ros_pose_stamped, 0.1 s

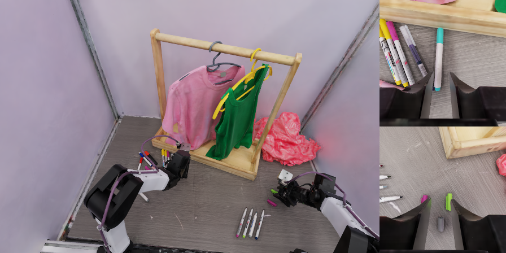R 282 -303 79, 55 59 -59, 82 -52 24, 32. L 382 124 43, 76 -11 -64, -16 -99 -2, 28. Camera -104 59 864, 68 4 -73, 7 -100 1
right_pose: {position: {x: 0.2825, y: -0.3025, z: 0.0785}, orientation: {x: -0.756, y: -0.473, z: -0.437, w: 0.117}}
right_gripper: {position: 0.0316}
left_pose: {position: {x: 0.3821, y: 0.1241, z: 0.0433}, orientation: {x: 0.902, y: -0.077, z: 0.425, w: 0.023}}
left_gripper: {position: 0.0277}

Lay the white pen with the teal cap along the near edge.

right_pose: {position: {x: 0.2823, y: -0.3025, z: 0.0785}, orientation: {x: -0.756, y: -0.473, z: -0.436, w: 0.117}}
right_gripper: {position: 0.0323}
left_pose: {position: {x: 0.3968, y: 0.1171, z: 0.0487}, orientation: {x: 0.891, y: -0.092, z: 0.442, w: 0.051}}
left_gripper: {position: 0.0283}
